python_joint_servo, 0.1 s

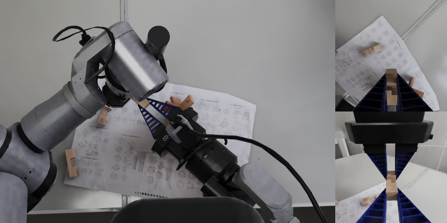R joints -2 -24 39 -100 44 -6 -34, 366 35 125, 69 71 -10, 72 -70 0, 19. L joints -58 20 -39 -86 39 109 -11, 400 69 128, 12 13 -99, 72 -70 0, 19. Camera 143 -8 1129, 20 -1 -98, -3 -100 0
right.servo_j([-0.030, -0.419, 0.686, -1.737, 0.761, -0.109, -0.599])
right.gripper.move(0.019)
left.servo_j([-1.017, 0.347, -0.677, -1.505, 0.686, 1.906, -0.191])
left.gripper.move(0.019)

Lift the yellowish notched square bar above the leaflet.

right.servo_j([-0.030, -0.419, 0.686, -1.737, 0.762, -0.109, -0.600])
right.gripper.move(0.000)
left.gripper.move(0.000)
